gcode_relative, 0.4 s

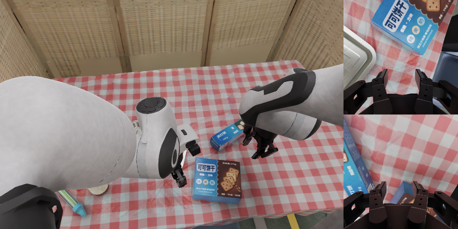R 366 -300 100, -9 18 -98, -96 -28 4, 47. L 294 -33 101, -15 -18 -97, -93 -32 20, 48. Camera 13 18 837, 58 -7 -81, -11 -99 1

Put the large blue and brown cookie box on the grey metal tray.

T1 G91 G1 X-4.7 Y3.1 Z-0.1 A1.1 B-0.3 C4.7 S47.0
T2 G91 G1 X-18.3 Y-18.1 Z0.8 A-0.6 B1.1 C3.3 S47.6
